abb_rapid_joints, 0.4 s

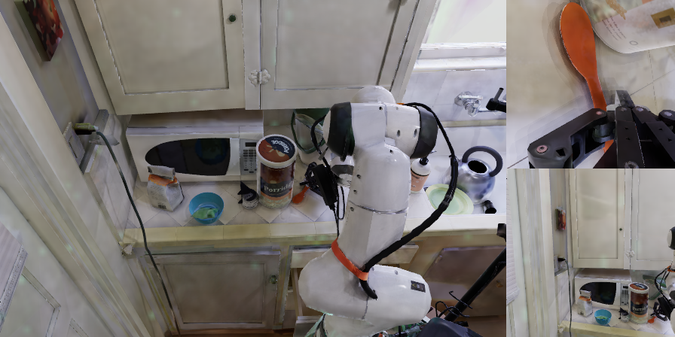R joints -55 30 2 -125 88 139 -34, 429 -388 15, 69 16 -70, 72 -20 66, 0. Camera -80 400 1077, 48 -49 -73, -71 -70 0
MoveAbsJ [-54.8,30.4,2.0,-124.8,88.1,139.4,-34.4], vmax, fine, tool0;
g_MoveTo 0.0;

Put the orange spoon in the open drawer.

MoveAbsJ [-56.6,28.5,0.1,-128.3,84.7,137.2,-35.3], vmax, fine, tool0;
g_MoveTo 0.4;
